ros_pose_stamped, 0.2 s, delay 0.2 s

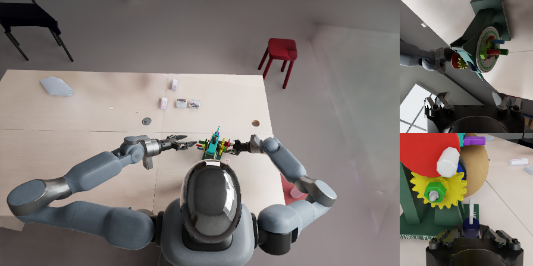R 522 -104 28, 20 84 -50, 97 -23 -1, 30. L 429 68 290, 46 -78 -42, 64 62 -46, 80. Camera -116 27 1247, 52 0 -85, 2 -100 1
right_pose: {position: {x: 0.5216, y: -0.1045, z: 0.0283}, orientation: {x: -0.681, y: -0.536, z: -0.390, w: 0.312}}
right_gripper: {position: 0.0299}
left_pose: {position: {x: 0.4290, y: 0.0679, z: 0.2902}, orientation: {x: 0.215, y: 0.815, z: -0.380, w: 0.382}}
left_gripper: {position: 0.0796}

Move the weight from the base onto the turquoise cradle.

right_pose: {position: {x: 0.5472, y: -0.1036, z: 0.0628}, orientation: {x: -0.676, y: -0.542, z: -0.386, w: 0.317}}
right_gripper: {position: 0.0000}
left_pose: {position: {x: 0.4291, y: 0.0681, z: 0.2899}, orientation: {x: 0.214, y: 0.815, z: -0.380, w: 0.382}}
left_gripper: {position: 0.0797}
